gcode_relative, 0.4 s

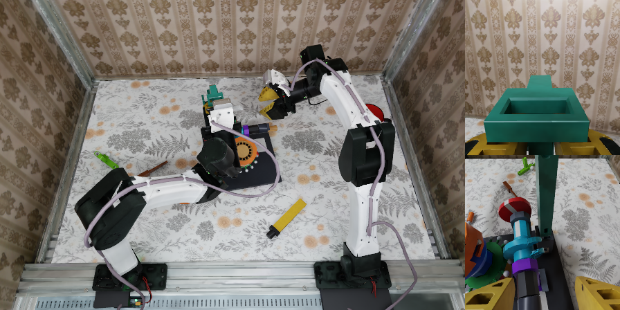R 442 -74 206, 0 86 -51, 100 1 1, 43. L 373 57 304, 97 19 14, 19 -98 1, 16. Camera -161 0 965, 50 2 -87, 0 -100 -2

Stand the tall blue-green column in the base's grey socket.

T1 G91 G1 X0.0 Y0.0 Z0.0 A0.0 B0.0 C0.0 S43.6
T2 G91 G1 X1.0 Y0.9 Z-11.1 A1.0 B0.9 C0.4 S8.8
